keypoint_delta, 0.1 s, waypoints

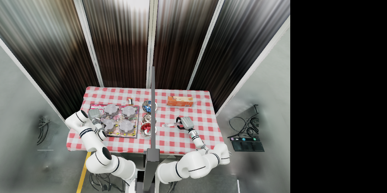R 289 1278 591, -74 67 12, -19 -38 91, 24, tips -22 100 109, -39 121 136, -35 88 77, -47 85 61, -66 89 51. L -329 1231 616, 22 96 17, -35 -8 93, 97, tips 9 74 136, 22 157 141, 29 86 94, 42 85 73, 60 88 60. Camera 1352, 2 83 56, 100 -2 0

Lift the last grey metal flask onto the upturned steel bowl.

R500499500495491522504509479t500499502i500500500 L484503497463488519531498545t500500500i500499500
